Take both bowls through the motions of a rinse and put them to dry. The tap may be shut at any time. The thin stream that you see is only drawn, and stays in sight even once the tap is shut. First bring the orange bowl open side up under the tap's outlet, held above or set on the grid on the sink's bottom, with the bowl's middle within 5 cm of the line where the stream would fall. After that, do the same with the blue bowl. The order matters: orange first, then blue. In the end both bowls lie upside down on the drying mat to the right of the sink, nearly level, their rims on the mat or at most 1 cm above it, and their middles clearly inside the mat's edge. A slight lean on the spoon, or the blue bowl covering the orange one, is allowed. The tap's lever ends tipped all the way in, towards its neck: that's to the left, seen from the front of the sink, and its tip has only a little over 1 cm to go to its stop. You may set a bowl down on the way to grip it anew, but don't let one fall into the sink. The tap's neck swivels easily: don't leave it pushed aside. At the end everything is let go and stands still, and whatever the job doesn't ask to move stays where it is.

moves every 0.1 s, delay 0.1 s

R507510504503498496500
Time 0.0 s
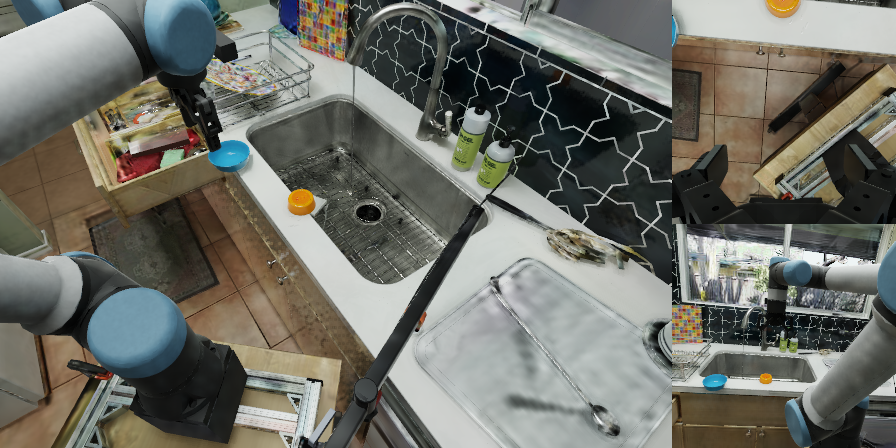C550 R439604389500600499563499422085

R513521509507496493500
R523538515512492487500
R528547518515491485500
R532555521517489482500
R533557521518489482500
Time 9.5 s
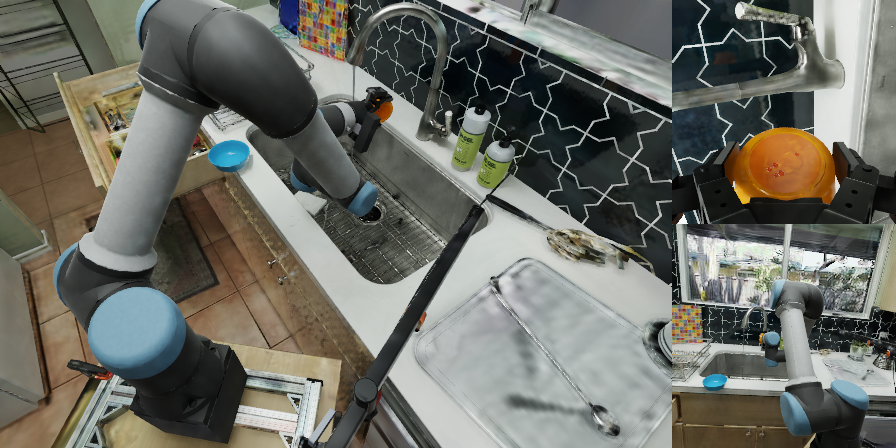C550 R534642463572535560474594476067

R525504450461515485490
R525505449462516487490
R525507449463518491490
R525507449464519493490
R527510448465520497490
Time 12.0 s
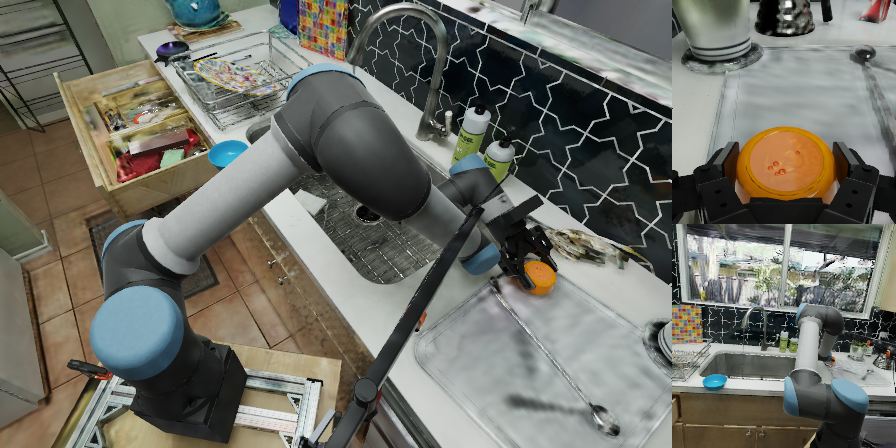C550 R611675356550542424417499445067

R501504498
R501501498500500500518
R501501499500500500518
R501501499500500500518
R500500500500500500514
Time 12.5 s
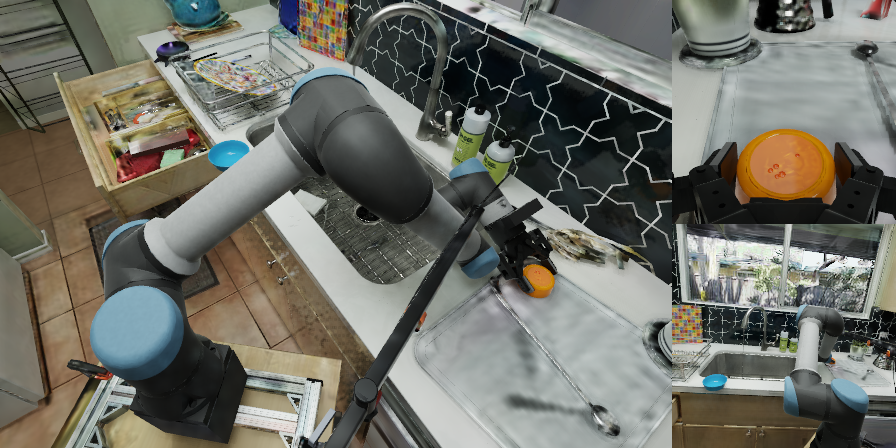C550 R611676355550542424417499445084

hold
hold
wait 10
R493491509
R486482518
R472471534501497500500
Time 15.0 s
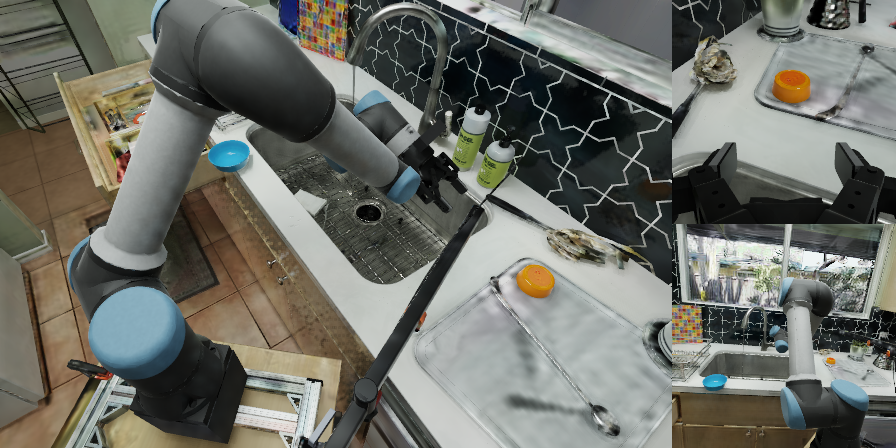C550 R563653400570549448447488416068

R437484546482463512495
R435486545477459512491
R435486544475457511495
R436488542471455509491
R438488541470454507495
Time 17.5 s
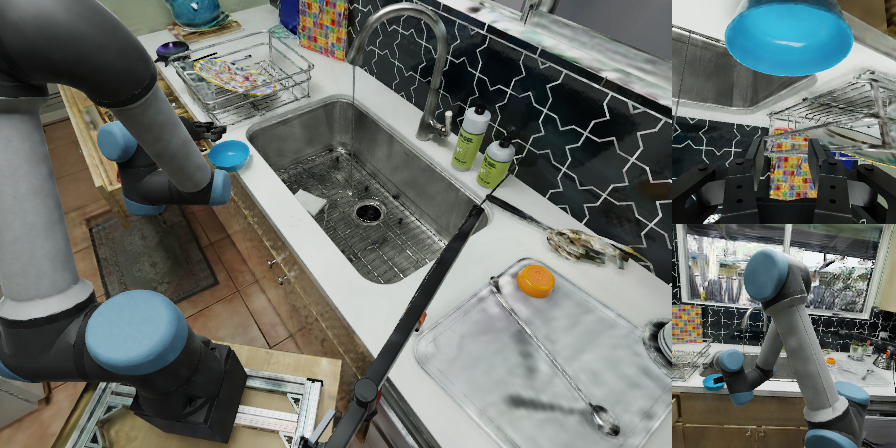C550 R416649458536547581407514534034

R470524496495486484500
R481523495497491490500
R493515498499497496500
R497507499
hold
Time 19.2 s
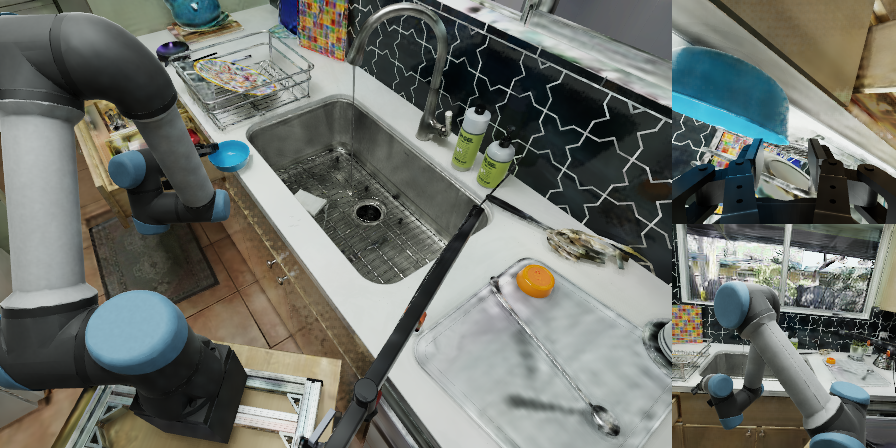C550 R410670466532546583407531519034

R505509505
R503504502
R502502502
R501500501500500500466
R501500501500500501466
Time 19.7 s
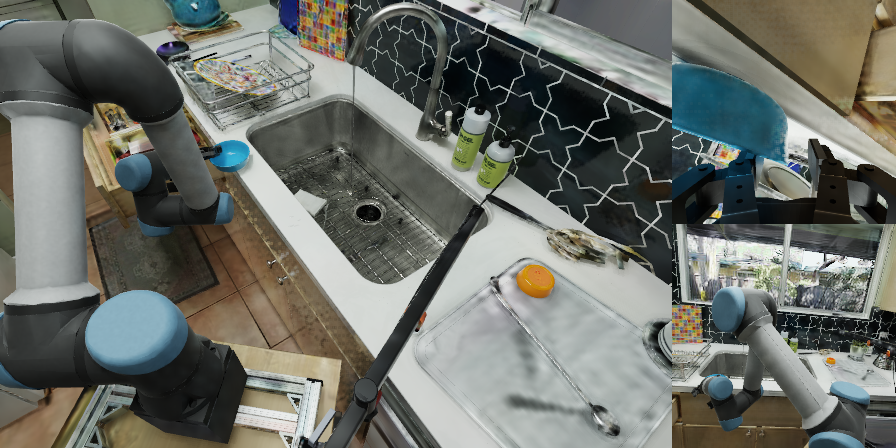C550 R411673467532546583407531519034

R501500500500500500466
R501499500500500500481
R500499500500500500494
R500499500500500501494
R500499500500500500494
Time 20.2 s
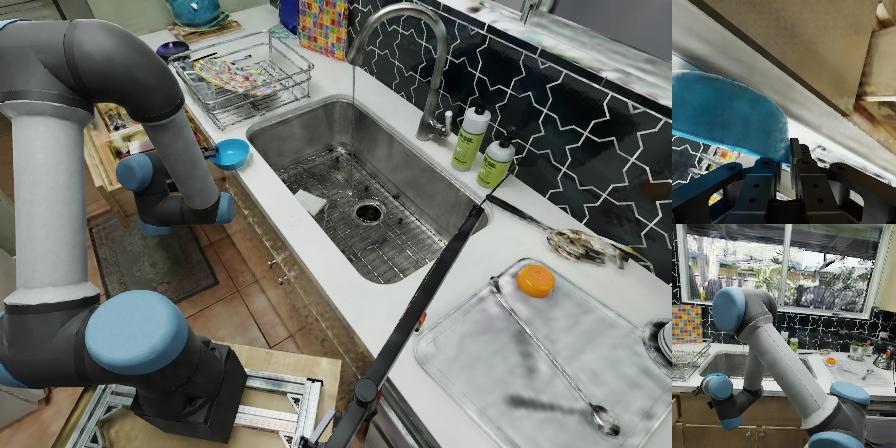C550 R411674468532546583407530519006

hold
hold
hold
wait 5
R503488501
R507476503
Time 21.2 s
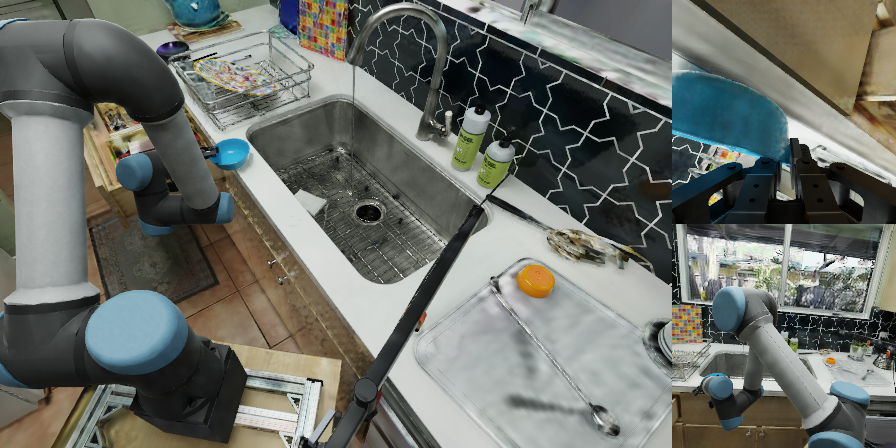C550 R411673468532546583407530519006

R524464510
R538461515500501500494
R554465521
R559471523
R564478526500501500494
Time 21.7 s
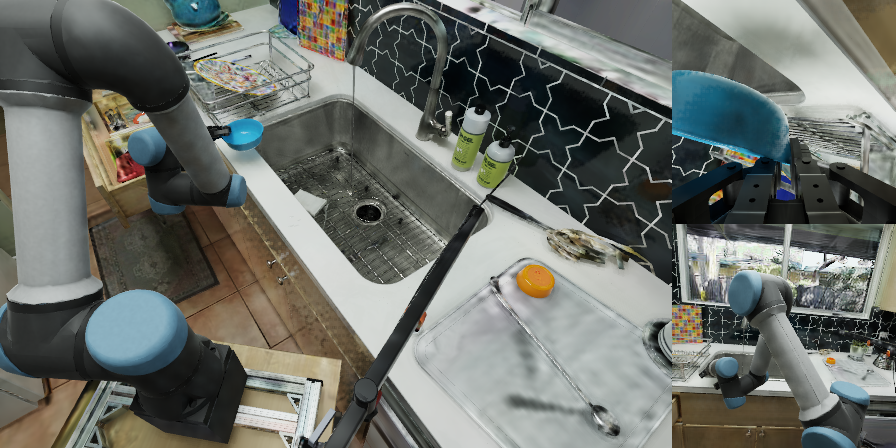C550 R428658474533546583407530520007

R565481527
R566484527501502500494
R567487527
R567489527
R567491527500501500494
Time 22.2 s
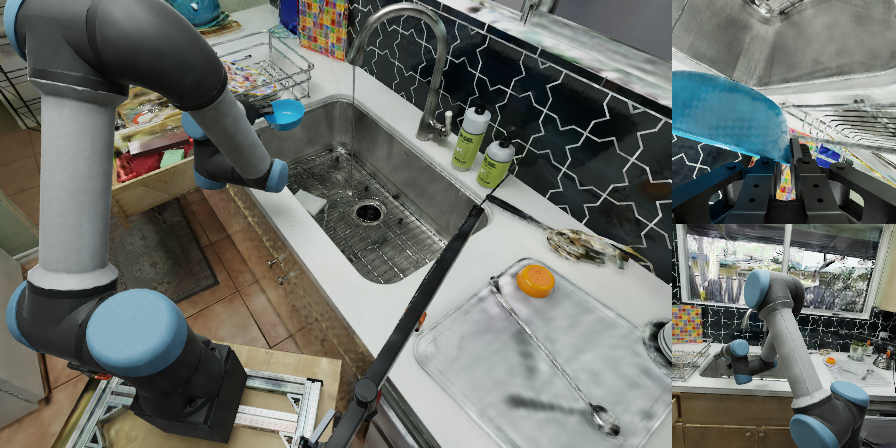C550 R457650486534545582407530522007

R567494527
R567495527499502500494
R564498526
R560498524
R551501520
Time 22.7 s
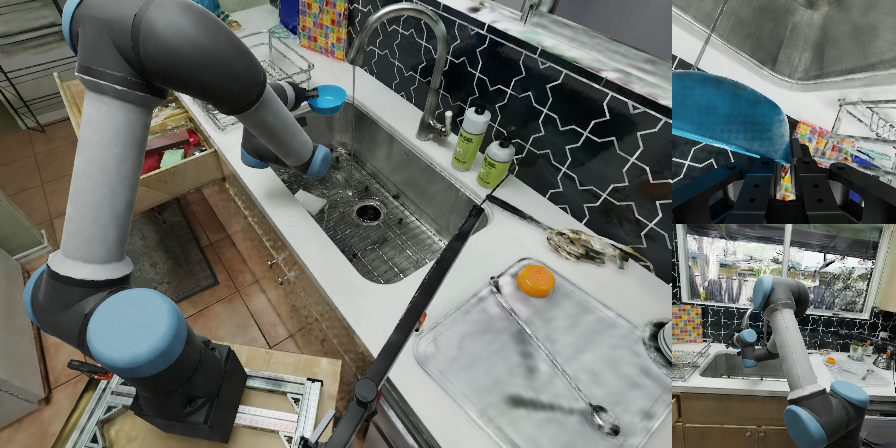C550 R483647497536545582408530524007

R545501517
R534503513500501500494
R528502511
R515504506
R507504502
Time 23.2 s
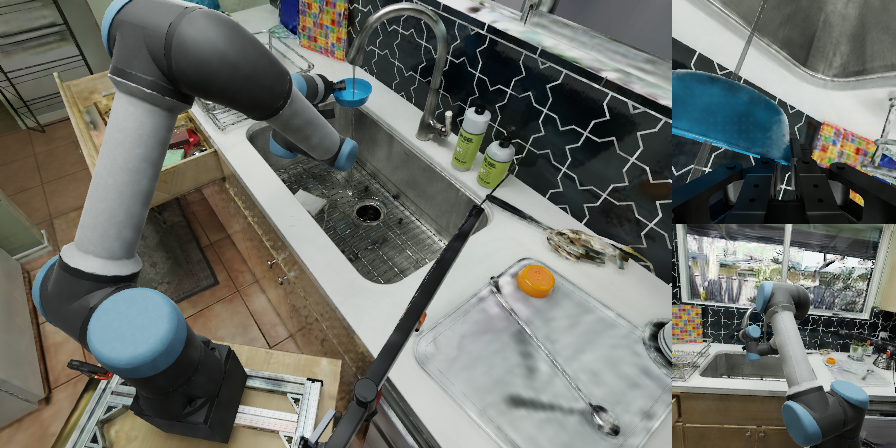C550 R500646503536545582408530525007

R501505499
R501504499
R501504500
R501504500
R501503500
hold
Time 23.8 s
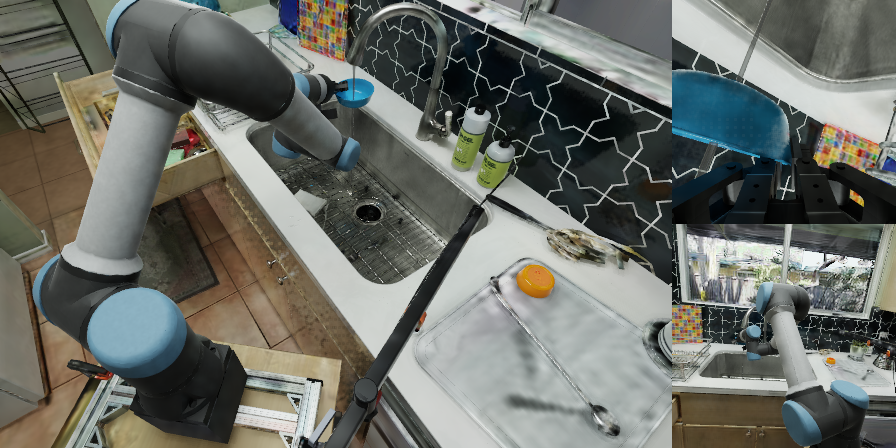C550 R501646504536545581408530524007

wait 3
R503499490504506508494
R505499481508512517494
R508498466514522529494
R510496459517527534494
R512495452521532538494
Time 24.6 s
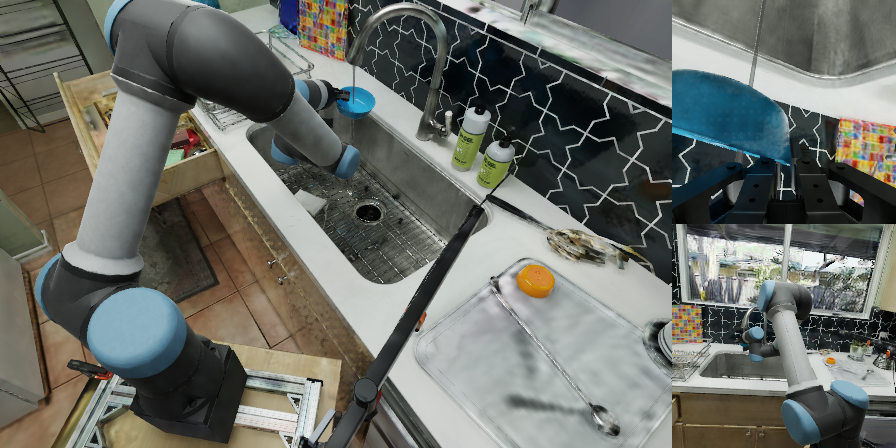C550 R503647496540546580410505542007

R513495451523534539494
R513496451525535538494
R513496450525536536494
R513497451526536533494
R512497451526537532494
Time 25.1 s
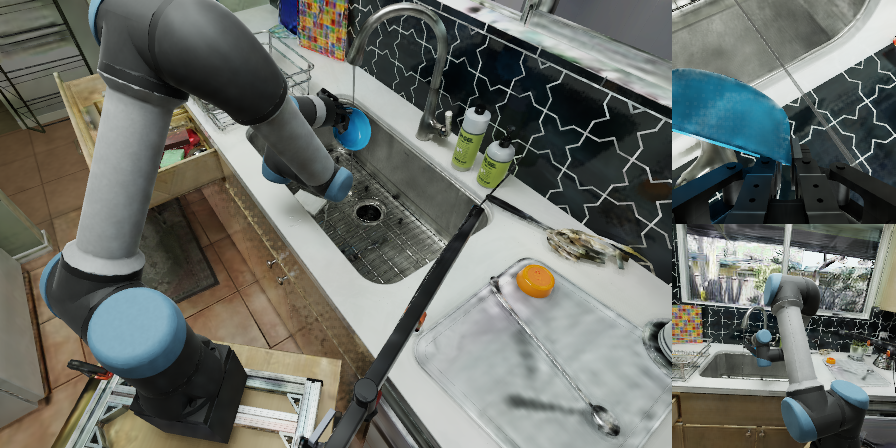C550 R508647474554545571458441569007

R512498452527537529494
R512498451528538527494
R513499452528539524494
R512499453529539522494
R512499454529539519494
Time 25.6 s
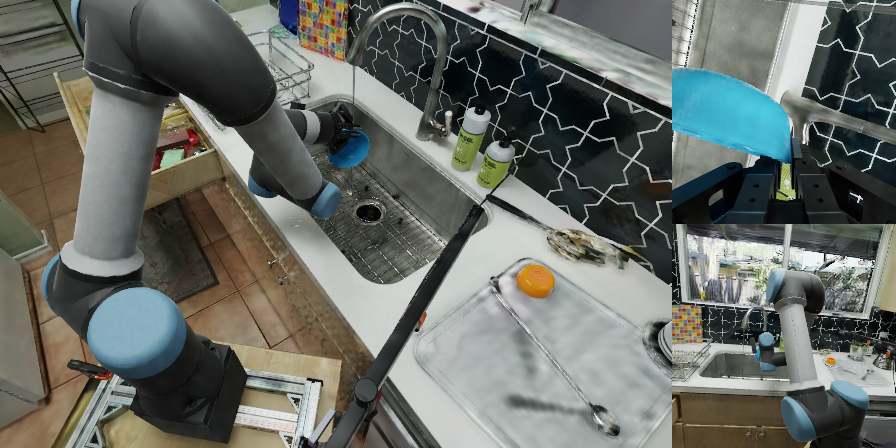C550 R514648452572546552526413541007

R511500455529540517494
R510501456528540514494
R510502456528540512494
R510503455528540508494
R511503453528541507494
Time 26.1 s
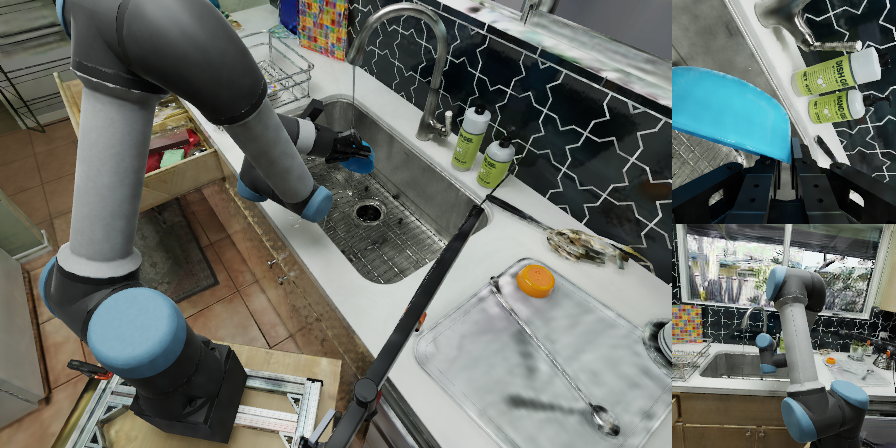C550 R519650432585547523552418475007

R512503451527541504494
R513503448526541502494
R515504444525541498494
R517504440524541496494
R520505435522540494494
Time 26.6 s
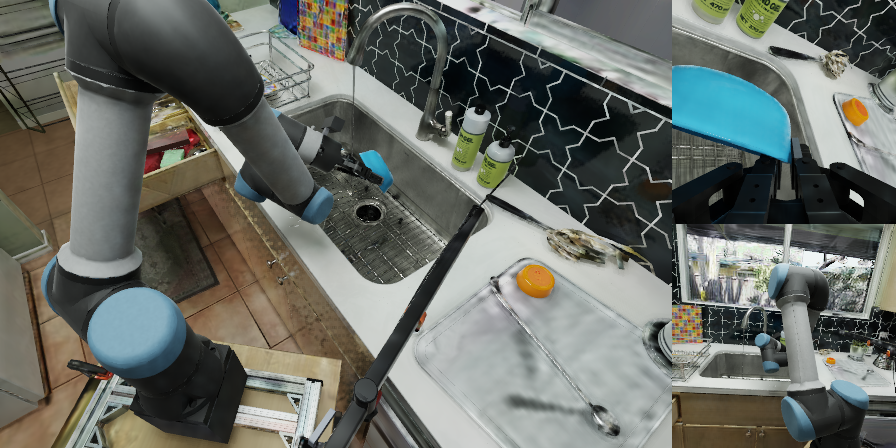C550 R526653406586548482513445417007

R521505432520540492494
R523506429515538491494
R524505429512535491494
R526505429506530492494
R526505429504527493494
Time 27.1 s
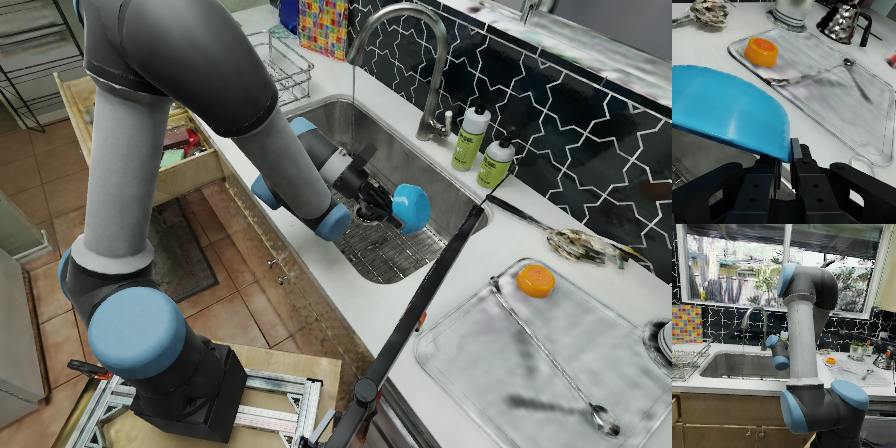C550 R536656375572546447459467415007

R526506429500525494494
R526507430499524495494
R526508430497524495494
R526508430497523495494
R525509431496522495494
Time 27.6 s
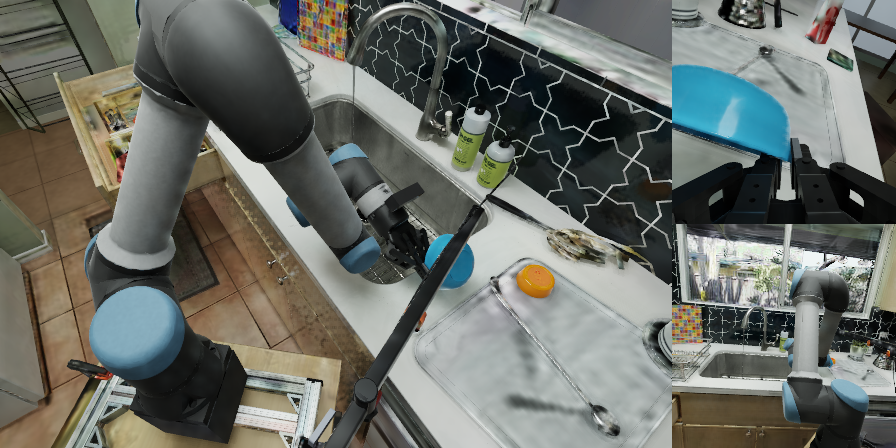C550 R548659343550539423428470438007

R524509433495521495494
R520511440493518496494
R517512446492516496494
R511516460493511497494
R509518469494508497494
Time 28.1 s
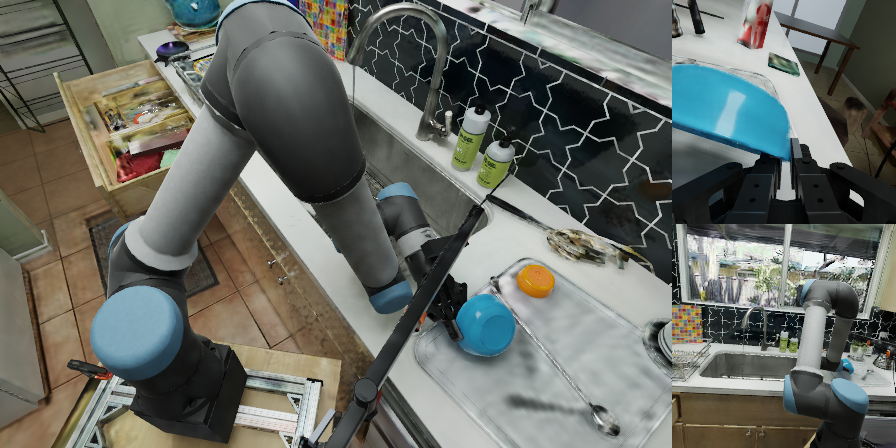C550 R556665317529528409412471463007

R505517484496504498494
R503514491498502499494
R501507498
R500503499
R500500500500500500514
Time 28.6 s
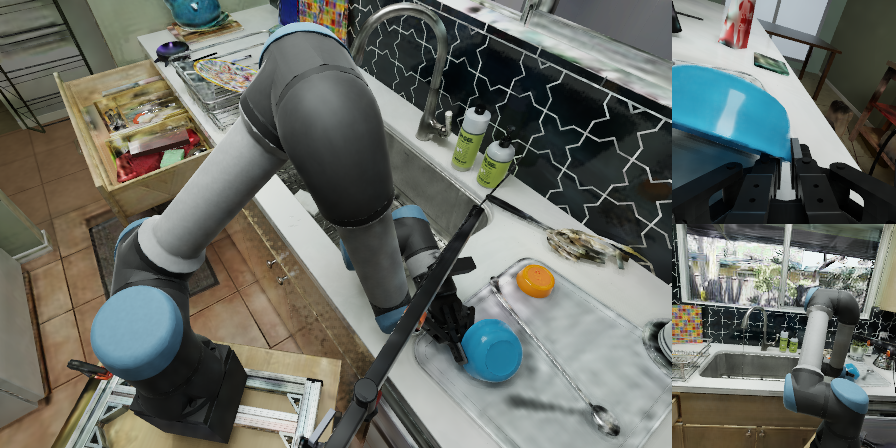C550 R557670313527525407410471467007

R500500500500500500514
R500500500500500500514
R500500501500500500505
R500500501
R500499500
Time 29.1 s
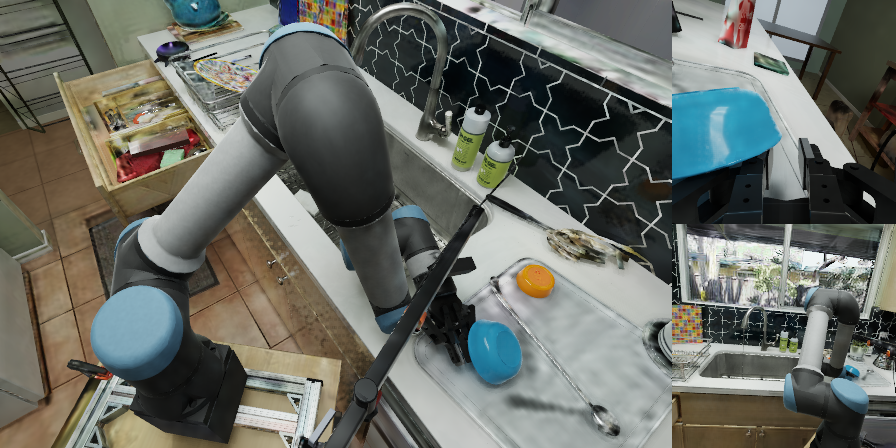C550 R557670313526525407410470467020

R501499500
hold
hold
hold
hold
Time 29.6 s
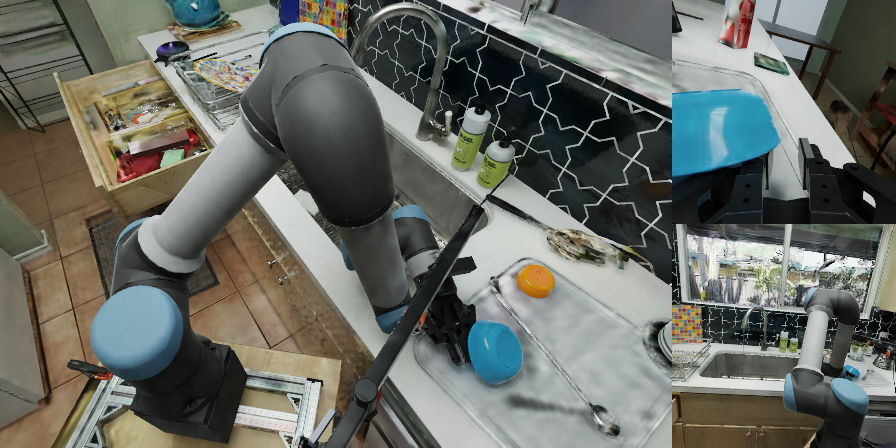C550 R557670313527525407410471467020

R499502503501500500500
R498505505503500501500
R496508510506499502500
R495510513507498502500
R493508517506496502500
R492507519505496501500
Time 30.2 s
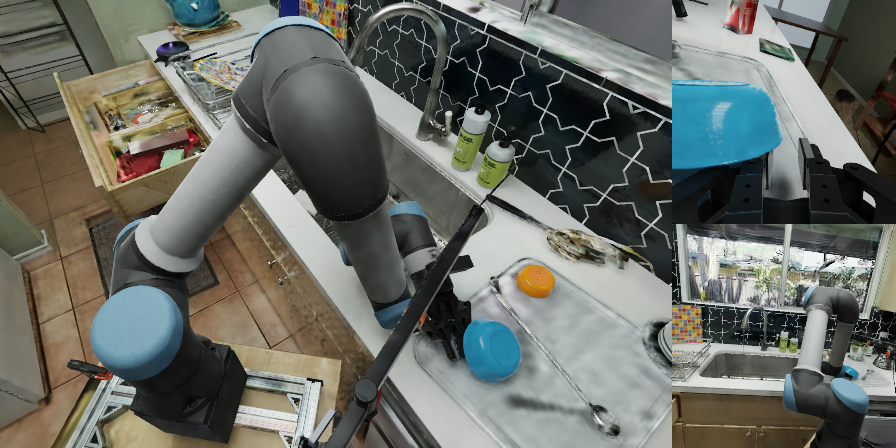C550 R556674317528532409412471463020

R491504520504496501500
R491503520503496501500
R491502520502495501500
R491501519502495501500
R492500518502496500500
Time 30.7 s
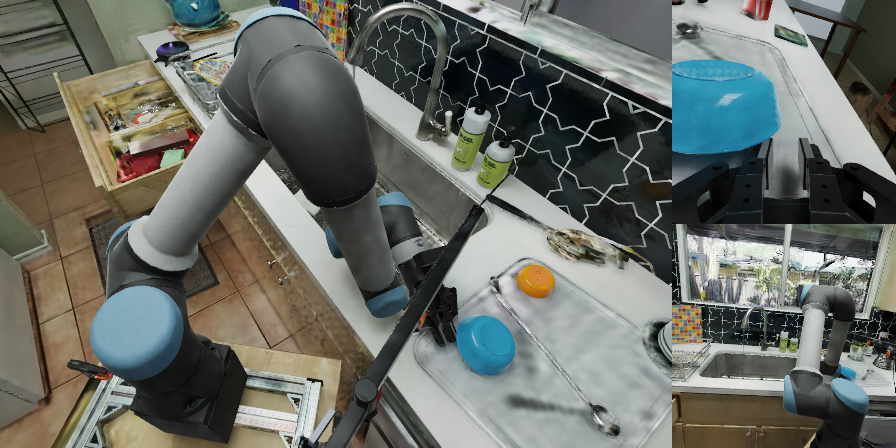C550 R552676326533536413415471456020

R493499516501496500500
R496500510
R498500504
hold
hold
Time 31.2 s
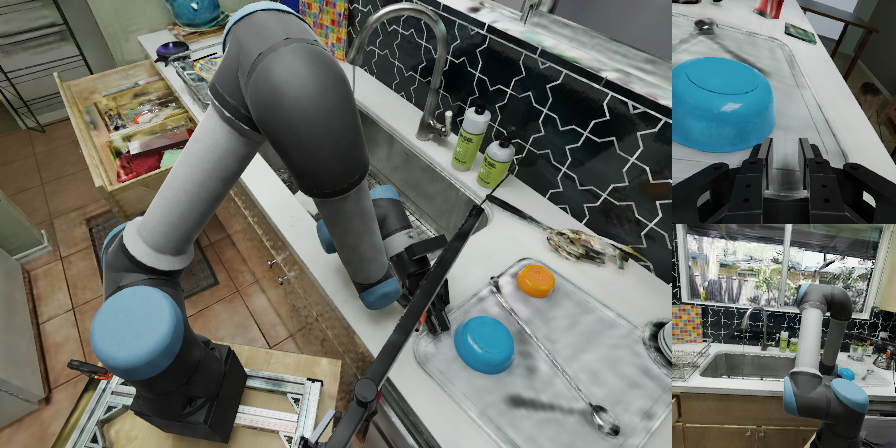C550 R550675330536537415417472452020

R497488506502498499500
R496475512503496498500
R492462531505490496507
R490458545506485495507
R486462562508479495511
R486467568508477496505
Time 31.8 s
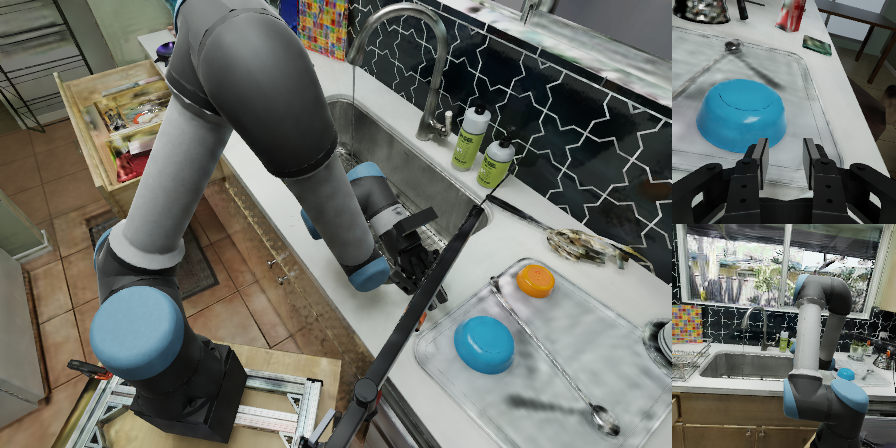C550 R548663341549540423423479440027

R485475574508475497507
R485479575507474497500
R486483576507473497506
R487484577506472497500
R491486578506472498506
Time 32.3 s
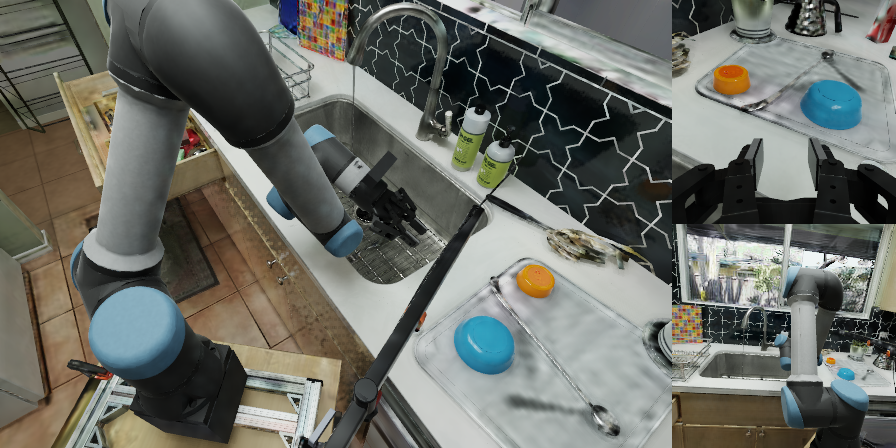C550 R542652374576545453452491413036

R494488579505471498500
R500489580504470498500
R503490580503469498500
R509492579502467497500
R513494579502466496500
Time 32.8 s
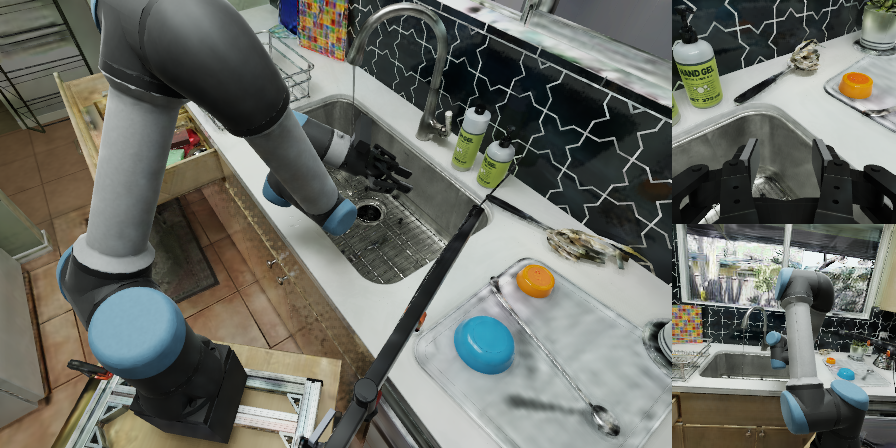C550 R541646413590544500501499400040

R520496577502467495500
R525496576502468495500
R530497568501473495500
R532498562501476496500
R532499549501484497500
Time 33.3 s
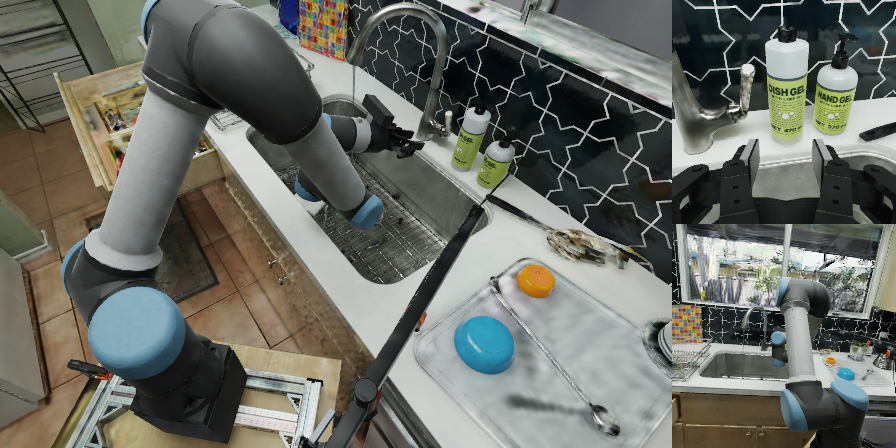C550 R551645443584537540543500410040

R531500541501488498500
R527501528501495499500
R524501521
R514502509
R507502504
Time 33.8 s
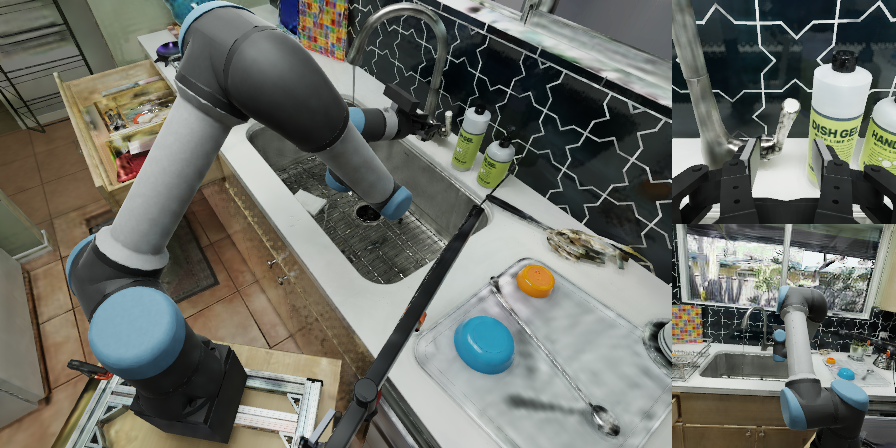C550 R563644458579534552555500416040

R502502499
R501502500
R501502499
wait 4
R505501503
R510502506
R516502510
R519503512
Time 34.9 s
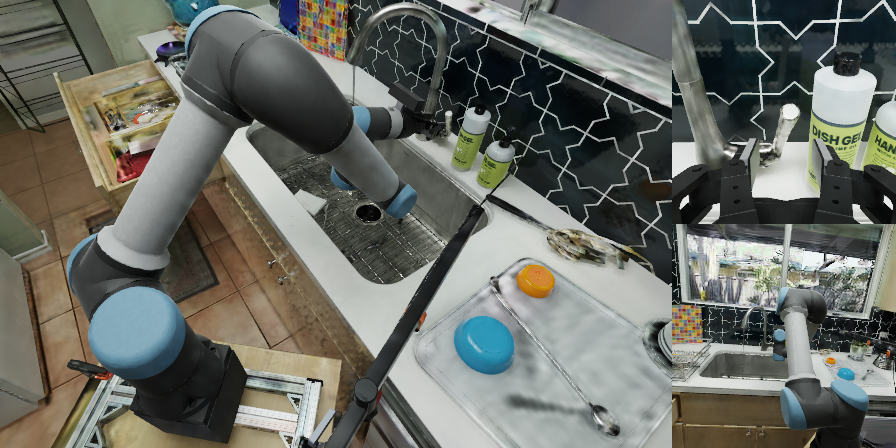C550 R566645460579534552555500416040

R523502514
R525503515
R523502516
R519501517
R507500516
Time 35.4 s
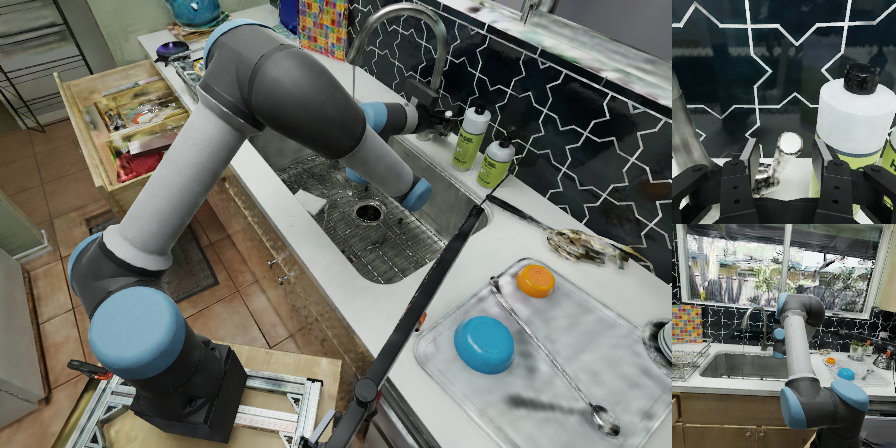C550 R575646466579534552555500416040

R496500516
R490500514
R491500512
R493500509
R494500508
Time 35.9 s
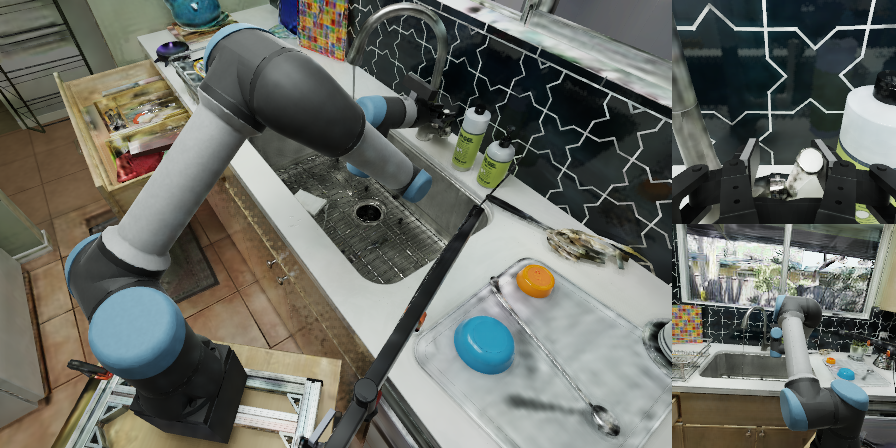C550 R575646471579534551555500416040

R496500506
R497501505
R496500504
R496500504
R496500504
R496500504
R496500504
R496500504
R498500498
R500500492
R489498483500498500509
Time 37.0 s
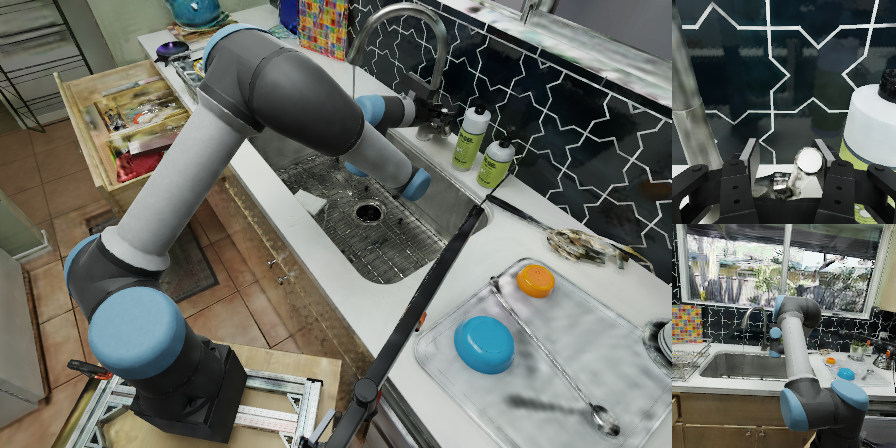C550 R575646471579535551554500416040

R478495478500499500509
R467492475500499500522
R466490475500500500514
R467489477501500499524
R470489480501500499512
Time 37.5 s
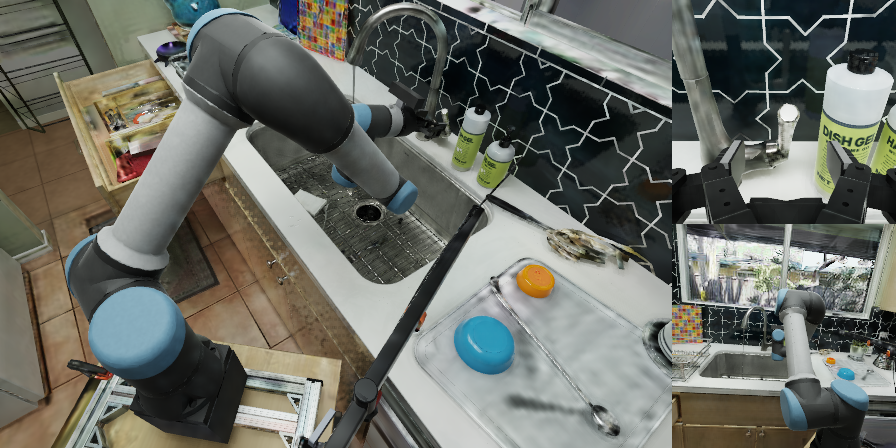C550 R562645460578535552555500417062

R476490485501500499518
R479491488500500500508
R484491491500500500512
R487492493501500500506
R493493496501500499505
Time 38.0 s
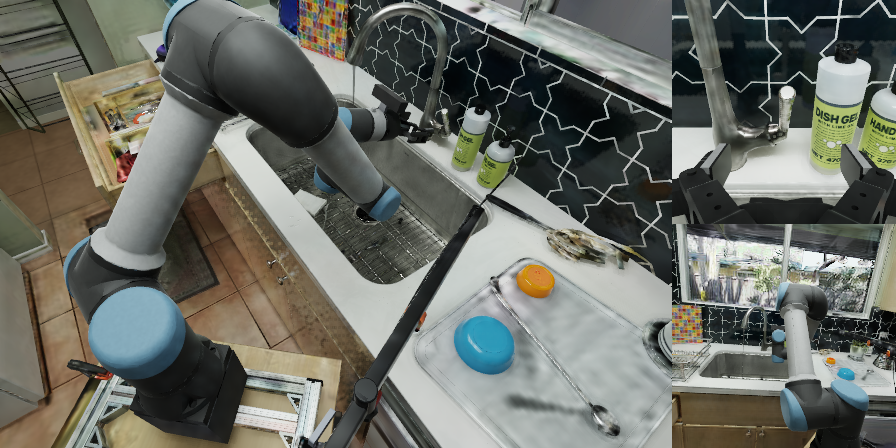C550 R554643455578535551555500417082

R496495499
R498496501
R498496501
R499497501
R499497500
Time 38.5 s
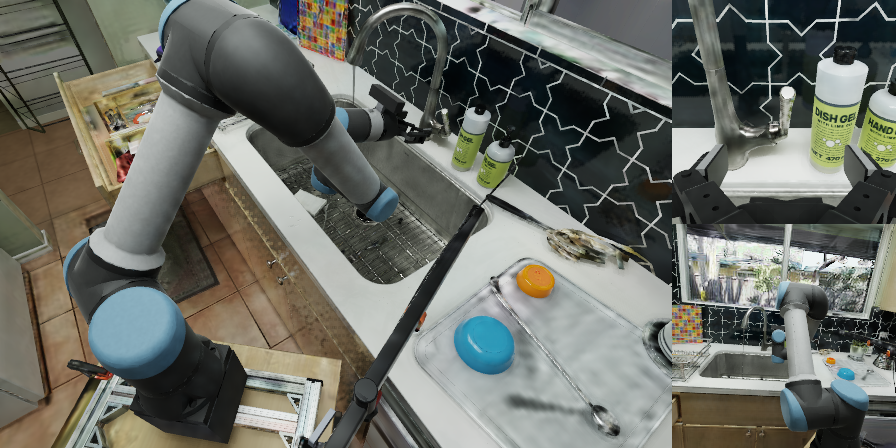C550 R553642454578534552555500417085

hold
hold
hold
hold
hold
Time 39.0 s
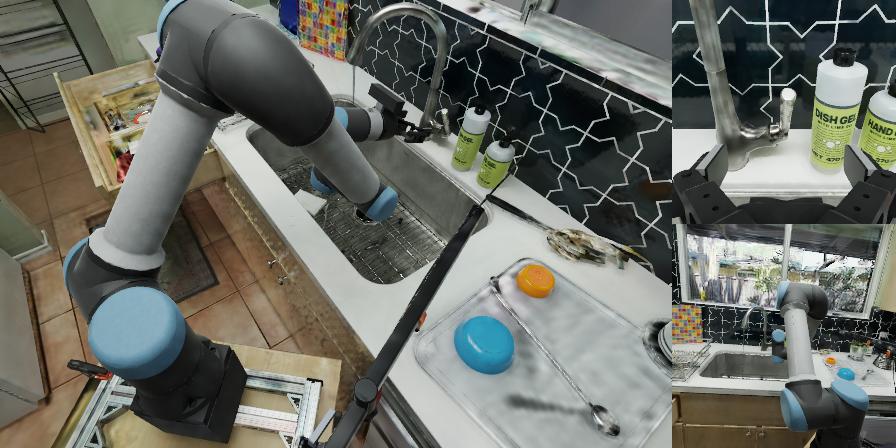C550 R553642454578534552555500417085

hold
hold
hold
hold
hold
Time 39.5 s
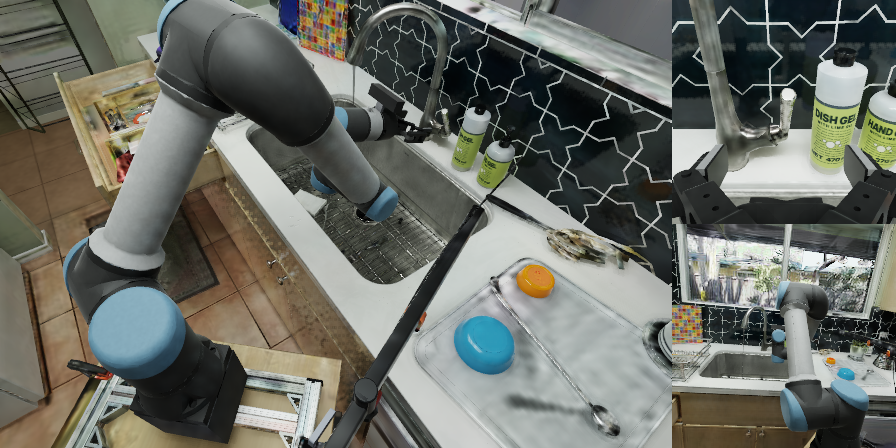C550 R553642454578534552555500417085

hold
hold
hold
hold
hold
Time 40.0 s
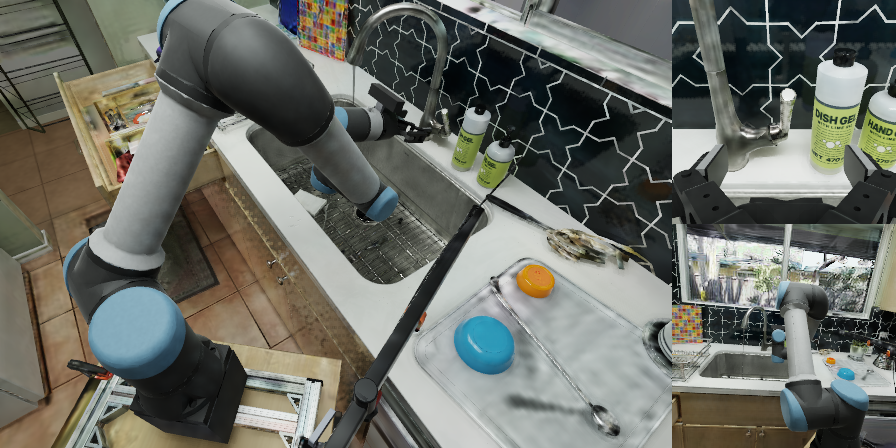C550 R553642454578534552555500417085

done
